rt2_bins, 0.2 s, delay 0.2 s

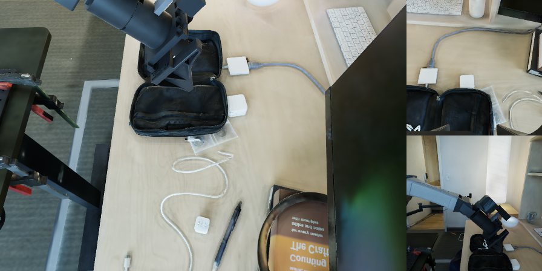R 560 3 168, 71 1 -70, 3 -100 1, 67. Camera 567 -324 542, 4 46 -89, 100 -7 1

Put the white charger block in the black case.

0 148 129 113 128 128 129 21
